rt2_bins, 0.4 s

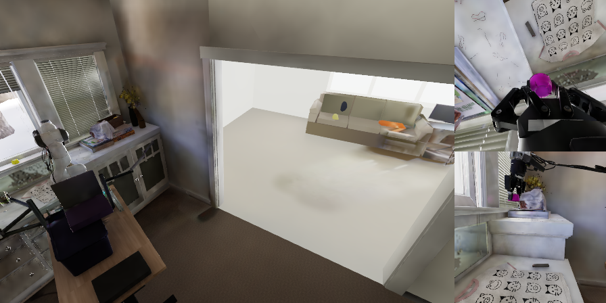R 590 -14 330, 19 -2 -98, 9 100 0, 56. Camera -2008 -5 1477, 63 -58 -52, -68 -73 0

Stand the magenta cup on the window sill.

0 119 218 136 129 127 169 209
